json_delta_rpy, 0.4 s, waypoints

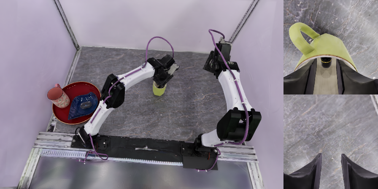R 404 -341 235, 74 -24 -64, -34 -94 -4, 30. L 370 -85 86, 30 -32 -90, -72 -69 0, 29. Camera -191 6 919, 50 3 -87, 7 -100 1

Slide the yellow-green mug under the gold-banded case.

{"right": {"position": {"x": 0.1, "y": 0.0, "z": 0.1}}, "left": {"position": {"x": -4.8, "y": 4.8, "z": 62.4}, "rotation": {"roll": -2.7, "pitch": -2.3, "yaw": 0.0}}}
